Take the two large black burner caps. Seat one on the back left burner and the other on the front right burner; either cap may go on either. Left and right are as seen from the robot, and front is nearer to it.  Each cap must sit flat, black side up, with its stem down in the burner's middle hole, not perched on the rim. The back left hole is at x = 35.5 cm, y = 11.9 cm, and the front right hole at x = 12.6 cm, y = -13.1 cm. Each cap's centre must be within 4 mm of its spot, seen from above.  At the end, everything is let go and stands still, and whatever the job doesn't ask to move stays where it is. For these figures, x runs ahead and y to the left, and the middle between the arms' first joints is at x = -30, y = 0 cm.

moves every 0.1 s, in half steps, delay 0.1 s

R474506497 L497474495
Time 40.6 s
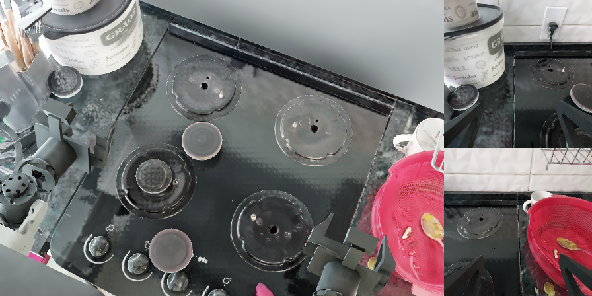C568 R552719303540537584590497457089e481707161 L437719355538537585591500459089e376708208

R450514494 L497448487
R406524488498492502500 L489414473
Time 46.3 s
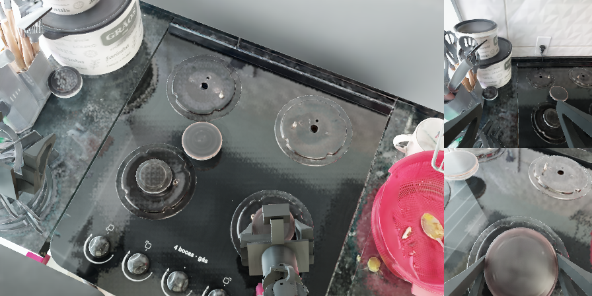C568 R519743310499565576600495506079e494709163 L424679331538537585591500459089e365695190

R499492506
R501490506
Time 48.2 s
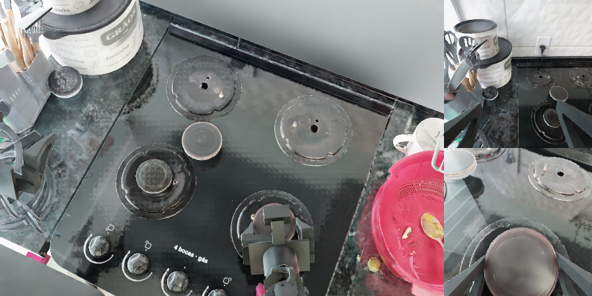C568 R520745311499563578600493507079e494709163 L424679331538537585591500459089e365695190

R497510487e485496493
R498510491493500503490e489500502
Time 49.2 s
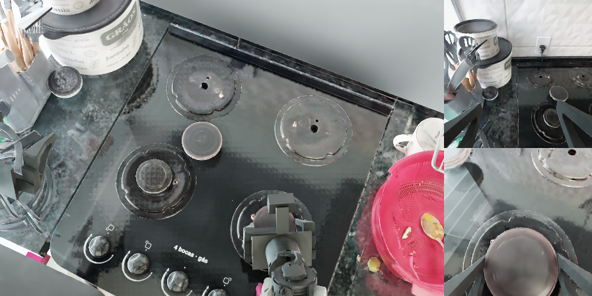C568 R520747311495574567600501507079e497711169 L424679331538537585591500459089e365695190

R500504498
R500504498
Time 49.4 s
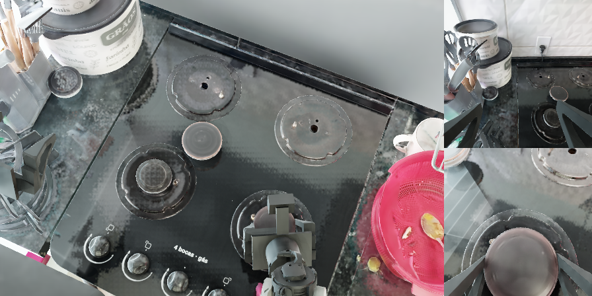C568 R520747311495575566600501507079e497711169 L424679331538537585591500459089e365695190

hold
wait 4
R500502498500500500514
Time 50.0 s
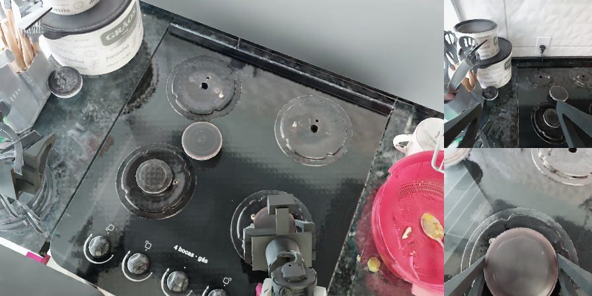C568 R520748311495575566600501507079e497711169 L424679331538537585591500459089e365695190

R500502498500500500511
R500500500500500500510
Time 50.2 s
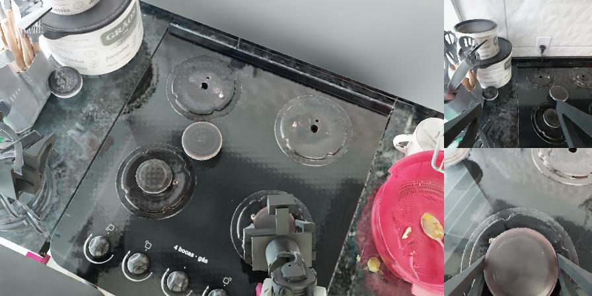C568 R520748311495575566600501507084e497711169 L424679331538537585591500459089e365695190

hold
hold
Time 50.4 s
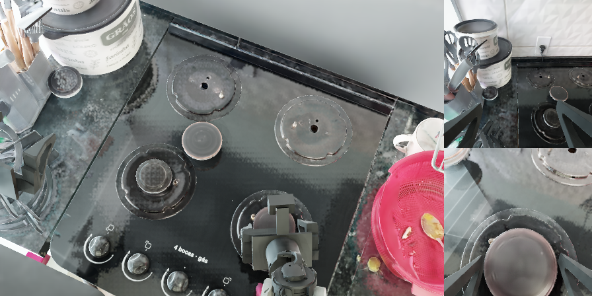C568 R520748311495575566600500507089e497711169 L424679331538537585591500459089e365695190

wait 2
R500486490
R500472480
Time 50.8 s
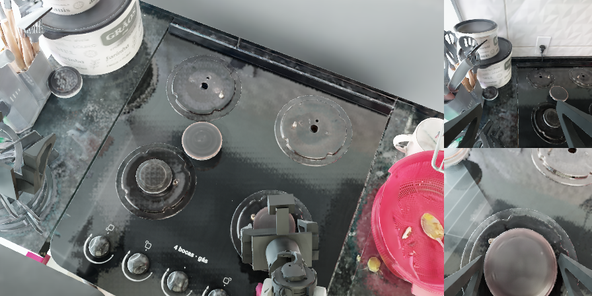C568 R520747311495575566600500507089e497711169 L424679331538537585591500459089e365695190

R503448478508500500500
R499440475514500503500
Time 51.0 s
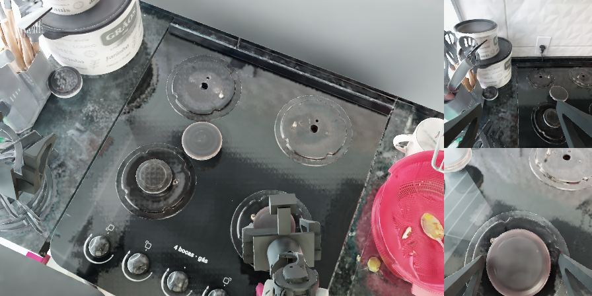C568 R521743310496574568600500507089e497711168 L424679331538537585591500459089e365695190

R495444483514500503500
R494456489512500502500
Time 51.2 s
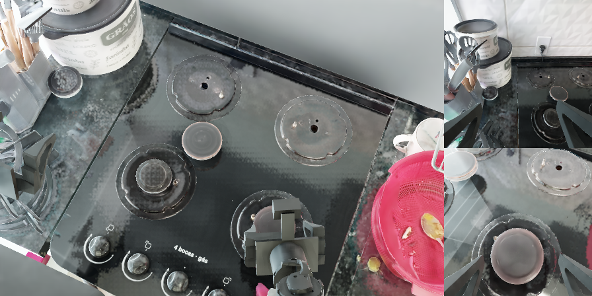C568 R521737307496570571600500506089e497710164 L424679331538537585591500459089e365695190

R497476495506500501500
R498492498e486500499
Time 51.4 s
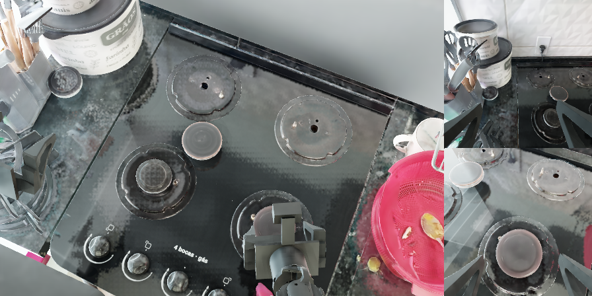C568 R520733306495568573600500507089e496709162 L424679331538537585591500459089e365695190

Re489500502
hold
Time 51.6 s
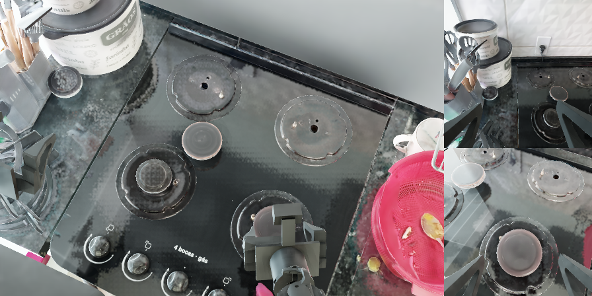C568 R520733306495568573600500507089e495709162 L424679331538537585591500459089e365695190

hold
hold
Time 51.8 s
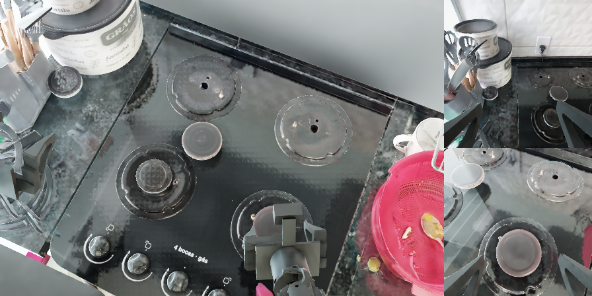C568 R521733306495568573600500507089e495709162 L424679331538537585591500459089e365695190

hold
R485504521500490500500
R472506543500482500500
R452504582500468498500
